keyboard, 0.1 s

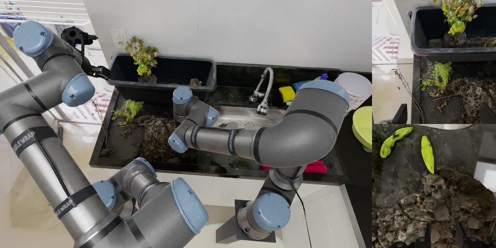R -5 924 532, 0 100 0, 10 0 -99, 34. L -323 550 555, 2 86 50, 100 3 -9, 88. Camera 993, 1 84 54, 100 -1 0

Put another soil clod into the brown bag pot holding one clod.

R> f4
